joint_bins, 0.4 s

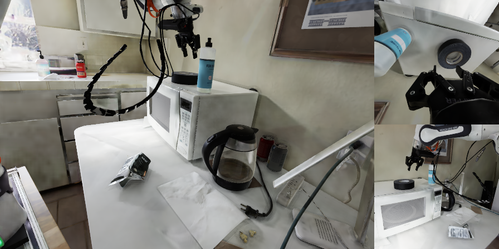R joints -15 26 33 -75 -23 120 24, 771 110 448, 39 -1 -92, 10 99 4, 65. Camera 59 -511 468, 71 60 -37, 67 -74 8

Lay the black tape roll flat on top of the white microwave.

128 128 128 128 128 128 128 187
